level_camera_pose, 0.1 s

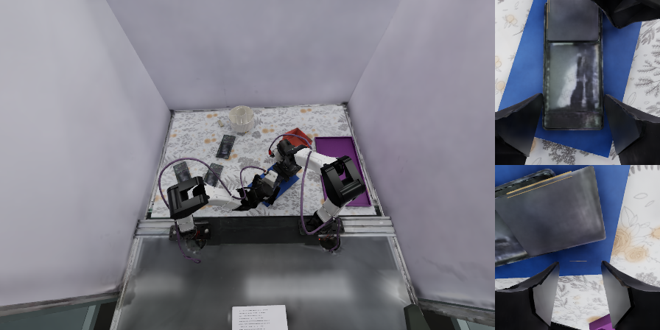R 158 926 439, -10 98 18, 75 -5 66, 51. L 43 925 369, 45 59 67, 83 1 -56, 76. Camera 952, -5 87 48, 100 6 0
R540731360490598518575495566051 L511731342545559567583501444076

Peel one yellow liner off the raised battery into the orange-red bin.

R540731357491599515574497567047 L510732342544561566583501444056
